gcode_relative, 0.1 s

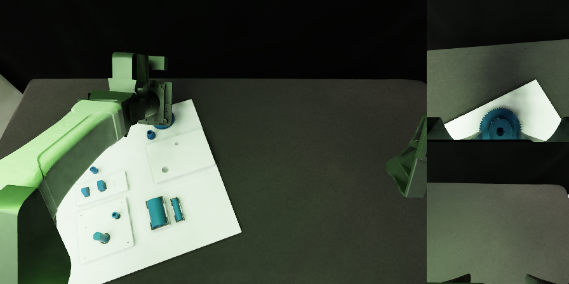R 336 -252 232, 73 -1 -68, -1 -100 1, 74. L 559 190 34, 65 -7 -75, -11 -99 1, 46. Camera 201 32 567, 47 3 -88, 1 -100 -2

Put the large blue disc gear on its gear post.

T2 G91 G1 X0.2 Y0.0 Z-0.5 A0.0 B0.0 C0.0 S39.2
